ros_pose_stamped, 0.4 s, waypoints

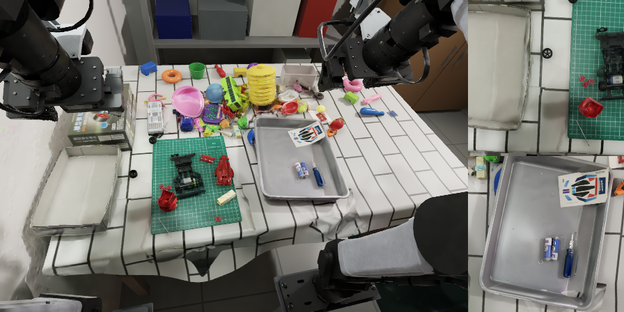R 280 -278 322, 48 -1 -88, -1 -100 1, 94. L 274 177 304, 42 1 -91, 1 -100 -1, 94. Camera -67 27 578, 61 -18 -77, -20 -98 7
right_pose: {position: {x: 0.2801, y: -0.2784, z: 0.3220}, orientation: {x: 0.968, y: -0.002, z: 0.249, w: 0.006}}
right_gripper: {position: 0.0940}
left_pose: {position: {x: 0.2738, y: 0.1767, z: 0.3045}, orientation: {x: -0.977, y: -0.002, z: -0.214, w: 0.006}}
left_gripper: {position: 0.0940}

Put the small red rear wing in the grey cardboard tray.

left_pose: {position: {x: 0.2937, y: 0.1495, z: 0.2827}, orientation: {x: -0.977, y: -0.002, z: -0.214, w: 0.006}}
